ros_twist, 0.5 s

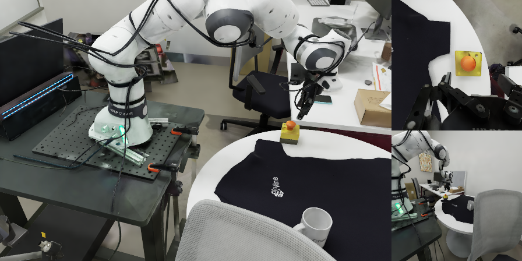R 552 326 131, -25 -1 -97, -6 100 1, 88. Camera 517 -877 907, -24 76 -61, 95 31 0

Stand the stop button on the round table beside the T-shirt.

twist: {linear: {x: -0.001, y: 0.000, z: 0.001}, angular: {x: 0.00, y: 0.00, z: 0.00}}
gripper: {position: 0.088}
